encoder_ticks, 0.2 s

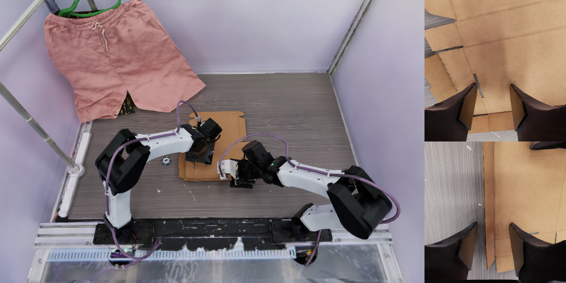R joints 40 76 29 -9 -20 -49, 197 -95 31, 18 61 -77, 97 1 24, 45. L joints -46 111 71 -35 -13 -34, 274 45 19, 34 -4 -94, -19 -98 -3, 49. Camera -170 -9 944, 50 0 -87, -1 -100 -1
2500,2912,2383,1943,1819,1488,45,1521,3309,2859,1651,1900,1667,49

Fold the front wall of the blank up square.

2500,2912,2383,1944,1819,1488,45,1518,3341,2844,1707,1901,1657,50
